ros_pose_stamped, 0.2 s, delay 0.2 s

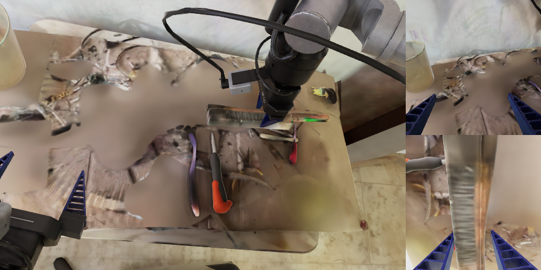R 379 -103 96, -21 0 -98, 98 -4 -21, 50. L 241 314 203, 92 -27 -28, -29 -96 -2, 103. Camera 137 198 694, 30 -25 -92, -7 -97 24
right_pose: {position: {x: 0.3793, y: -0.1028, z: 0.0957}, orientation: {x: -0.717, y: -0.689, z: 0.078, w: 0.073}}
right_gripper: {position: 0.0502}
left_pose: {position: {x: 0.2414, y: 0.3142, z: 0.2030}, orientation: {x: 0.792, y: -0.123, z: 0.593, w: 0.079}}
left_gripper: {position: 0.1034}

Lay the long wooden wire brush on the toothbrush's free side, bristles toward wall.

right_pose: {position: {x: 0.3752, y: -0.0584, z: 0.0957}, orientation: {x: -0.814, y: -0.572, z: 0.058, w: 0.083}}
right_gripper: {position: 0.0096}
